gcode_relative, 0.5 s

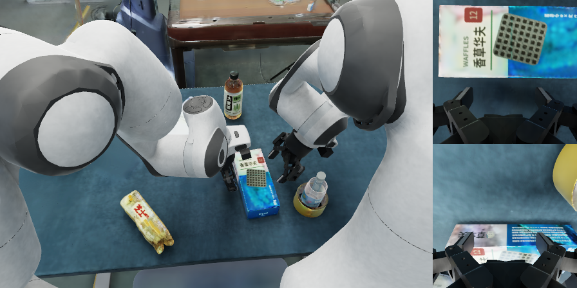R 399 -242 56, -4 42 -91, -100 -9 1, 85. L 388 -101 51, 2 -25 -97, -99 -10 0, 85. Camera -77 -28 799, 62 -4 -78, -8 -100 -1

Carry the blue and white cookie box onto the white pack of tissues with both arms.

T1 G91 G1 X-1.1 Y14.2 Z-22.7 A0.0 B0.0 C0.0 S84.8
T2 G91 G1 X1.1 Y-13.5 Z-22.6
